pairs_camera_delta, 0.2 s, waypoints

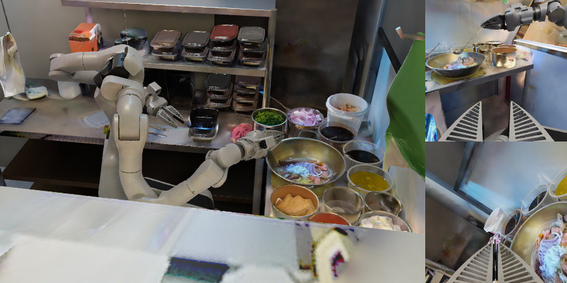R 262 -23 1708, 70 -24 67, 29 96 4, 3. L -155 -84 1979, 73 61 -31, -63 43 -64, 39. Camera 1219, 0 -83 -56

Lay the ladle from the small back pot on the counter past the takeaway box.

R: position x=-19 y=-3 z=+21 rotation rx=-0.1 ry=-4.0 rz=-1.3 grip=-3 | L: position x=+16 y=-5 z=-12 rotation rx=-0.3 ry=+2.0 rz=-0.7 grip=+1
